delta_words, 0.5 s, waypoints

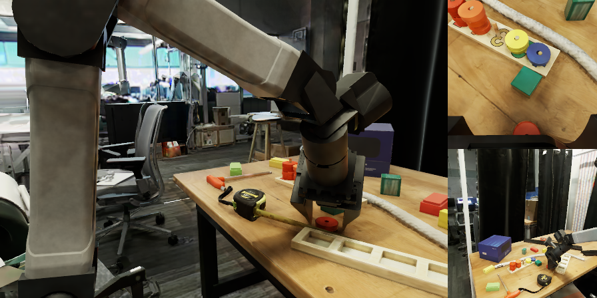R 165 221 451, 30 74 60, 89 1 -45, 50. Camera 234, 0 20 98, 100 2 0

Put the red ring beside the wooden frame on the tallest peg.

R right 1 up 4 tipaway 0 close 31
